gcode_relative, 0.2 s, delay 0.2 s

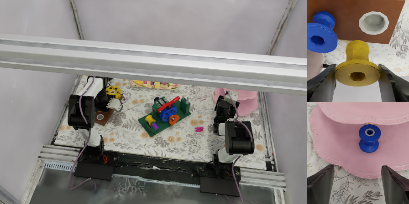R 346 -338 114, 92 -33 -22, -34 -94 -2, 54. L 255 348 103, 7 1 -100, -98 20 -7, 45. Camera -585 -59 1262, 62 8 -78, 13 -99 0

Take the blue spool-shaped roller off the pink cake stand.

T1 G91 G1 X-0.5 Y-0.4 Z-7.4 A-0.1 B0.4 C0.1 S55.3
T2 G91 G1 X-0.6 Y0.1 Z-0.5 A-0.1 B0.1 C0.1 S0.0
